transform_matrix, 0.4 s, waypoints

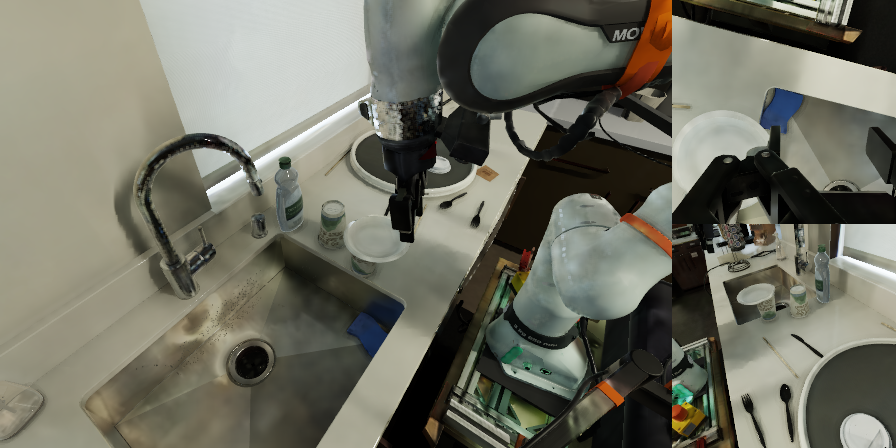R 260 172 461, -19 -3 -98, -23 97 1, 64. Camera 138 558 824, 42 -59 -68, -81 -58 0
matrix: -0.954 -0.232 -0.192 0.260 -0.230 0.973 -0.033 0.172 0.194 0.013 -0.981 0.461; gripper: 0.064

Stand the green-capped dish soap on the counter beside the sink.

matrix: -0.946 0.228 -0.229 0.430 0.220 0.974 0.062 0.119 0.237 0.008 -0.972 0.459; gripper: 0.060
